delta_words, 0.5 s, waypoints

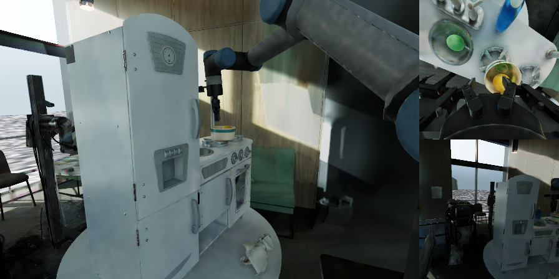R 37 73 996, 9 100 1, 8 -1 100, 66. Camera 207, 0 17 98, 100 1 0

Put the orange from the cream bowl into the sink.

R right 34 down 10 away 46 tipnear 1 ccw 6 tipright 5 close 1
